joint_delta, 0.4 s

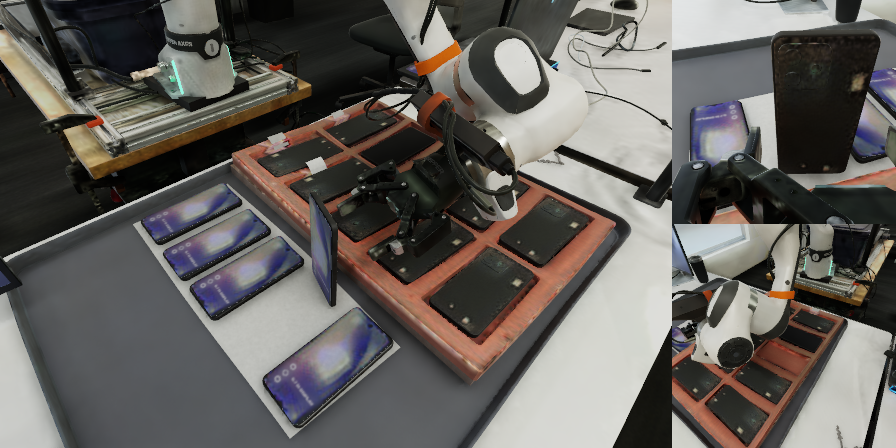R joints 6 64 -4 -63 -54 85 -44, 641 -197 110, -37 -86 -35, -92 40 -1, 88. Camera 858 -480 466, -47 54 -69, 74 67 2

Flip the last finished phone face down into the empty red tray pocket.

R498528502526503490496501
